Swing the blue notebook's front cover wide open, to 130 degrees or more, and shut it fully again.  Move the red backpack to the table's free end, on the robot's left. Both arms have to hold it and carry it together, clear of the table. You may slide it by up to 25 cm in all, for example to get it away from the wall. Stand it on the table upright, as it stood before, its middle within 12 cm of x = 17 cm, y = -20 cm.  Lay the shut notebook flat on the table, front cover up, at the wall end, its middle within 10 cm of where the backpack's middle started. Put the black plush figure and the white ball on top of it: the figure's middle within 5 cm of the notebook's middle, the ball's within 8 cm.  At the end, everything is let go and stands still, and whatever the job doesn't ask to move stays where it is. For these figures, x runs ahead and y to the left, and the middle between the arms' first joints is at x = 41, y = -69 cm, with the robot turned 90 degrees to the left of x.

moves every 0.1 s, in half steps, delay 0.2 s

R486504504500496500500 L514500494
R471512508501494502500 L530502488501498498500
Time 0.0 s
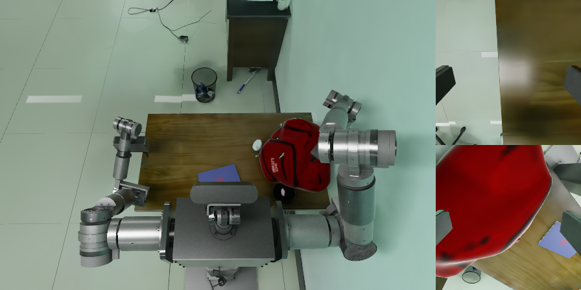C562 R601753373496600500428497430080e562636320 L395813402501600501600499500080e389791344

R437524516503484505500e507494496 L565504475499496496500
R411534521502478507500e509494498 L594506462499494496500
R390538523503474511500 L616508456500494494500
R385542526503470511500 L624508452500494492500e570522474
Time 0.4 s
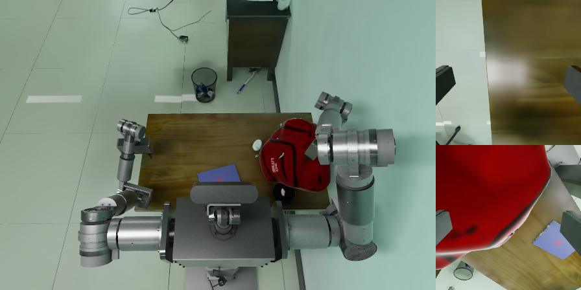C562 R590756376495600501437497422080e561636320 L405813398502600502600498504080e396794342

R384544528504470509500 L627508449500494492500e564520470
R383546525504470509500e500510529 L623508447500494494500
R385550524502470509500e506512537 L625508448498494493500
R385550524501472511500 L627506449498494491500
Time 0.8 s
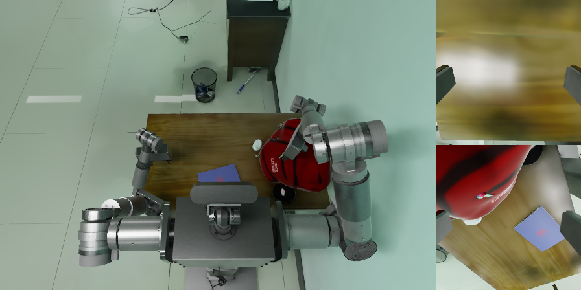C562 R567765383488599502457497410080e559639323 L430815388506600503599494510080e411798337

R400568524502472509500 L627506449500494492500e547508472
R413584521502474507500 L625506446500494494500e534506476
R425598516500476508500e503550584 L617508448499496496500
R431606516500476508500e510560590 L623506447500494494500
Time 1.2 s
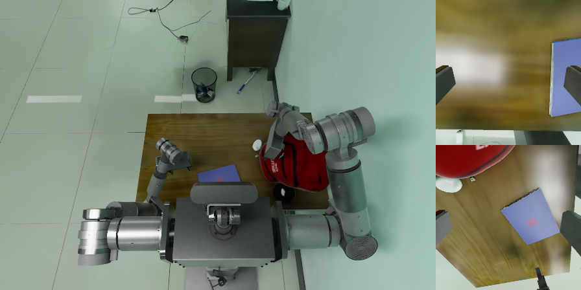C562 R547778389482598502477498403080e558645334 L455816378511599504598489517080e425800330

R431610516500476508500 L623506446498494493500
R432610514500476508500 L623506446498494493500e535496485
R434610513500478508500 L621506447500494494500e524494494
R436608513500480508500 L609508452501496496500
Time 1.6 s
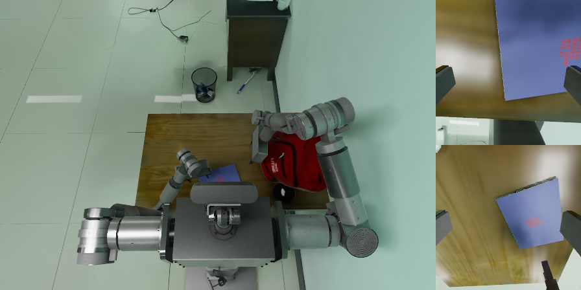C562 R533799394477597500497500400080e557658350 L482817368516599504596483524080e435800324

R450598509500484506500 L588518460499496496500
R463586504499490504500 L564526470499498498500
R480568498 L534536483e485506500
R491556495 L511540491
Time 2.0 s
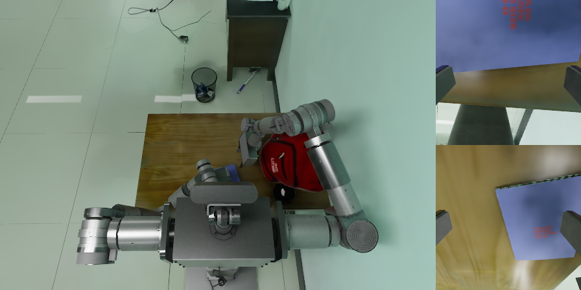C562 R522818397473596498510501401080e555674361 L500820361519598506594480527080e438799323

R499538496 L497532495
R499524498 L497522497
R498510499 L499512498
L501504498e490500506
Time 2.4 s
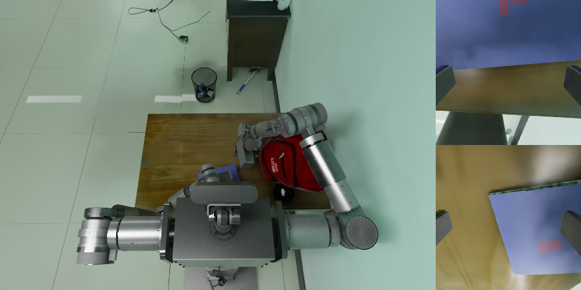C562 R521827396473596497511500401080e554681365 L502826360519598505594480526080e436800323

Le492500508
hold
hold
hold
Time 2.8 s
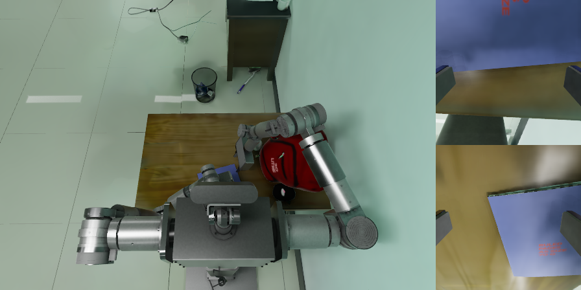C562 R521827396473596497511500401080e554682365 L501826360519598505594480526080e434801323

hold
R487500503500498506500 L501500496501498498500
R472502504499496510500 L504500493499498496500
R440502512496492520500 L508502488496500493500
R414504517496488528500 L511502484494498490500
R405506521497490532500 L511504482495498488500
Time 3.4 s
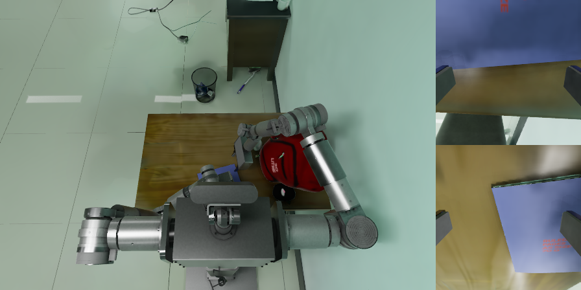C562 R514827398466594496515501401080e557686368 L503826359522598504594478527080e434801322

R401506520497490534500e520566531 L512504480495498488500e482510489
R399506517497490534500e510576524 L512508480494498490500e480510490
R401508518497488532500 L509510484496498491500
R421518513495492526500 L505520489498498493500
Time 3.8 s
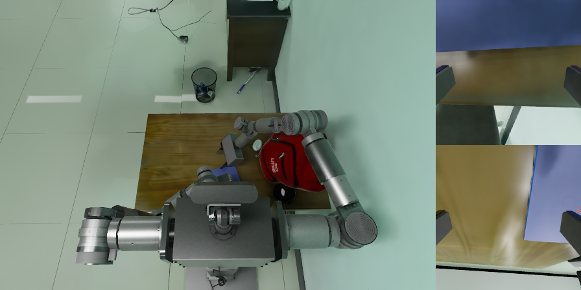C562 R493827402445583490524504403080e562698374 L505827355529596501591472529080e431803319

R443530509496494520500 L502532492
R470536502499496510500 L498532499
R491538495 L497526503
R499526496 L495514509
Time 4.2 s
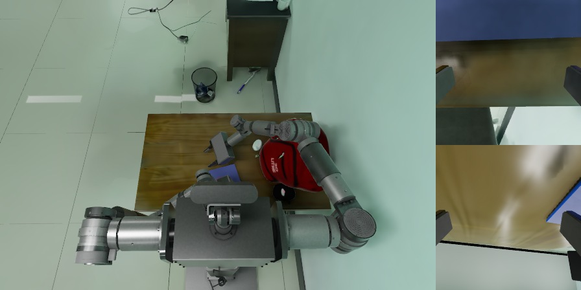C562 R481832405434574486528506404080e562712377 L507832354533595500590469530080e428805317

R501516496 L494506515
R501510498 L495502517
R500506500e491504495 L495500519
Re489500495 L495500519
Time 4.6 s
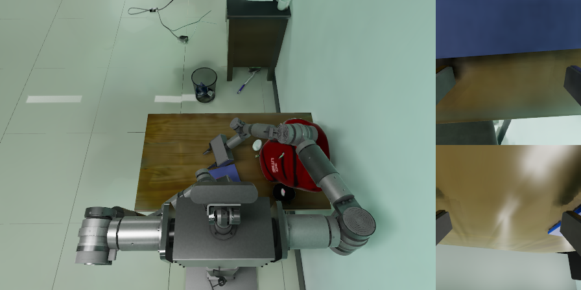C562 R480835404433573485528506404080e562717377 L505834356532595500590469530080e427805317

L495500517
L497496512
L498494508
L498488506502500499500e490498512
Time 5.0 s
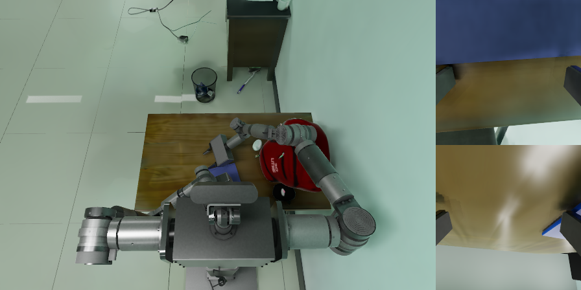C562 R480836405433573486527506404080e561718376 L505834359533595500590469531080e426805319

L499482504505500497500e489500509
L496474505520500495500
L497466503531500494500
L494464500535500493500
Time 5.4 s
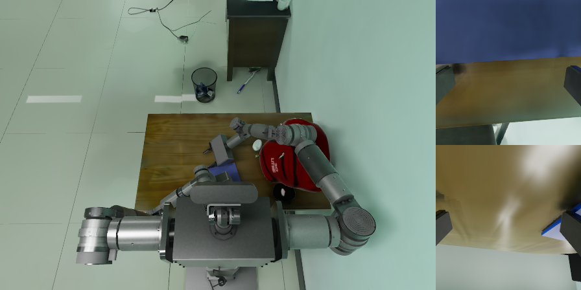C562 R480836406433573487528508404079e561717376 L505830360534594506589465529080e426805317

L493462502536498489500e527526377
R499500496 L494464507522488488500
R500502494 L492466512506474487500
R500502494 L489466530494466486500
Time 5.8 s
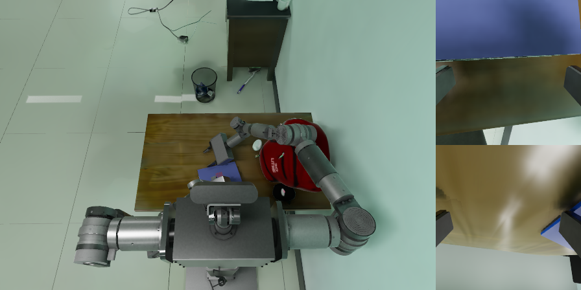C562 R480835406433573487527508404078e561717376 L503822362539587529585454525080e427808306

R499500496 L490468537485462485500
R499500496 L491474531487468488500
L496482520492480492500
L500492508497490495500e495500517
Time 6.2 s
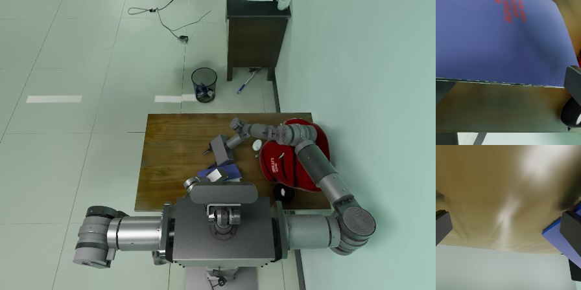C562 R480836405433573486528507404079e561717376 L501816369539586533572449547080e432807302

Le487502517
hold
hold
hold
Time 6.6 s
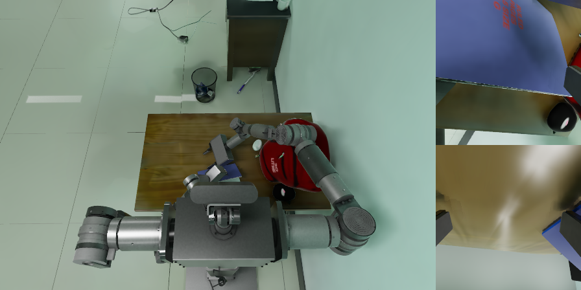C562 R480836405433573486528507404079e561717376 L500816370539586533568449552080e434807303

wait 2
R502498501
R501494502 L499500502
R508480508500502500500 L496496507493490496495
R516468517 L494492515488478492495e504494522
R537448523500508494500 L495484526482464489495e513490529
R552436521499516489500 L490480535480458488500
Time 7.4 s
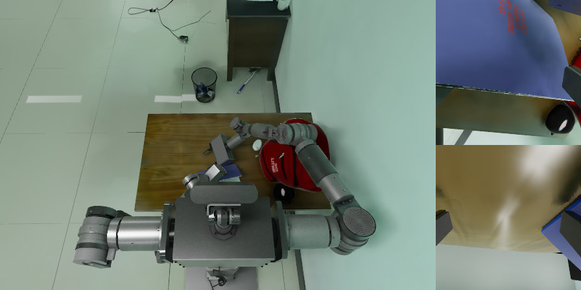C562 R482833405434573485528506404079e562712376 L500815371540586532562449560076e435806304

R568418515499522487500 L490480535479454488493
R581410508498526485500 L486482534479450488493e497488555
R588408504500526479500 L479482536481450493489e488486563
R591410501501524475500 L476486535482450497491
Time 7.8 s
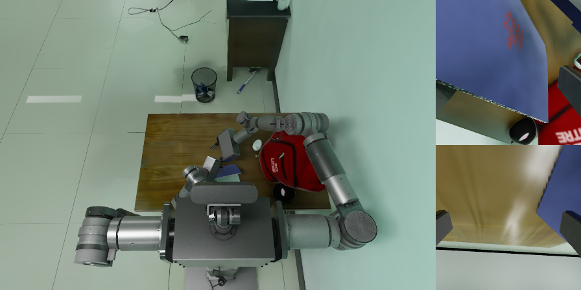C562 R494818406439579493513501401079e566693374 L498811377537588531531457585068e438803311

R593412495500518471500e493378438 L479484538480452498489
R594418489500514469500e479392428 L480484540476452497491e491468583
R596420485501512467500 L478482554475456501490e491456597
R601424483502510463500 L476482562473460507492
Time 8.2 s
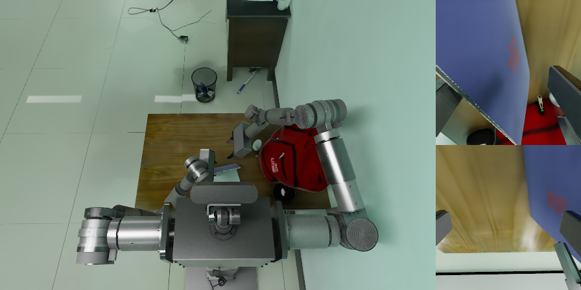C562 R514802405456590500497499400079e564669363 L493809383528592527496473596054e437798325

R589432486501508467500 L480490569476472506495
R577440486502508471500 L486496571479484500500
R552458492502506480500 L487508569484490498500
R532472497501502488500 L485516568490496499500
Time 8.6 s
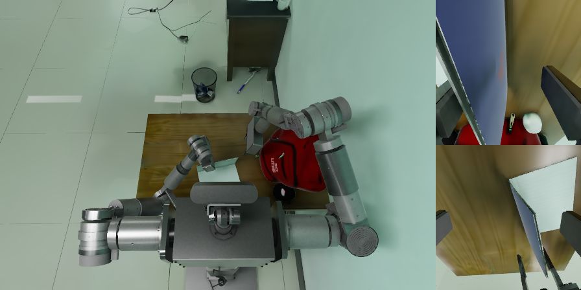C562 R533789401478598502489499401080e556656348 L489809396520597513476492597046e436789341

R515488500502500494500 L482526564
R504498499 L483530562
L483536553
L484540549
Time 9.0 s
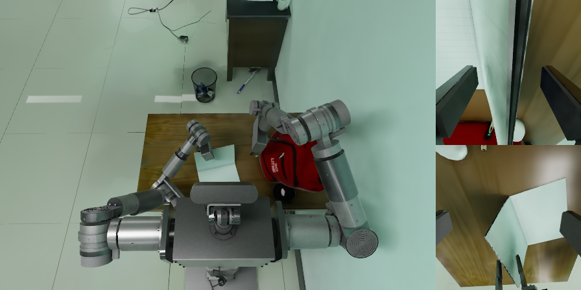C562 R537785400484599502488500401080e553654343 L487814409521597509475496597045e433784349

L486532534e467494520
L490520520e468494518
L492508512
L496502505
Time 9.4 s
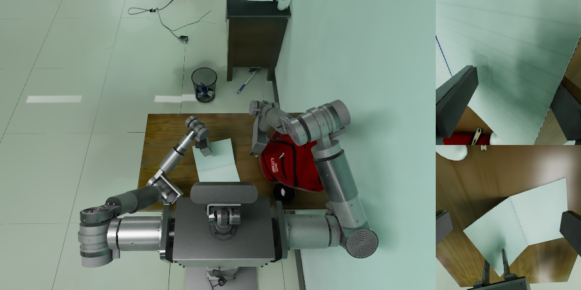C562 R537785400484599502488500401080e553653342 L485820416521597509475496597045e429783352

hold
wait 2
R506492500 L502492492
R512484501499498498500 L502486486
R526462505500494494500 L508472471
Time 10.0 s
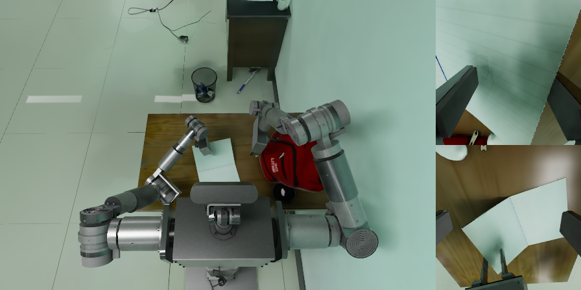C562 R538785400484599502488501401080e553653342 L484820417521597509474496597045e427783353

R538444506502490492500 L512462458
R553420511503486488500 L519462447
R565404512504484487500 L519464441
R573402514506484487500 L520470437507502498492
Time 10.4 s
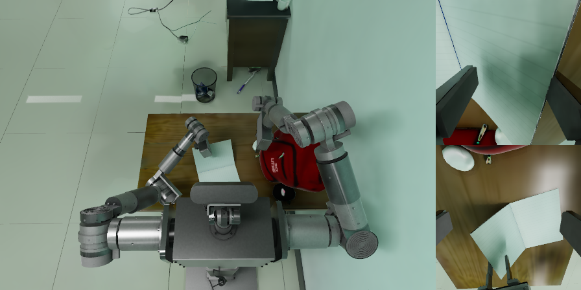C562 R546774400490600501496500400080e555649337 L485813409520598509474496596045e429784350

R577406514504484487500e505476462 L520476435511502497492
R587422514504484487500e497486472 L515488438519502497478
R599438516504482485500 L510494443527502499480e513550425
R611458511502482484500 L505504452516502501481e525540428
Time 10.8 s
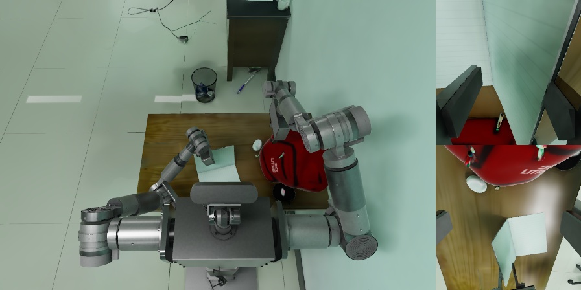C562 R562756403500600503509503400080e557643331 L490807397522596519474487596026e433789343

R618474510504484485500e510498503 L509506461505502497486
R622484510502484486500e504504507 L506504479502502499489
R626486511502484484500 L504502487500500500493e520506474
R624488510502484484500 L511498505500504500500e521496493
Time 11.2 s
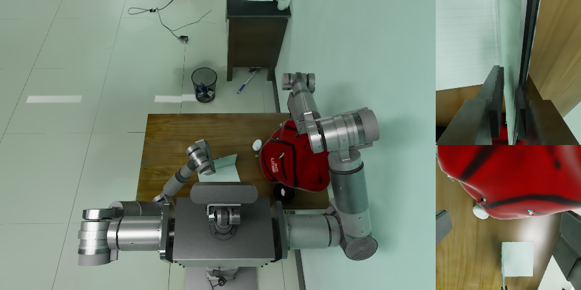C562 R586749405512599505524502403080e561641331 L490807389522594527475479595001e435794334

R621488507502484486500 L524494517499508498500
R600490505501486488500e505510518 L532496542500514500500
R584492505501490490500e495516517 L541496560502518501500
R557496504502494492500 L546496567501518502500
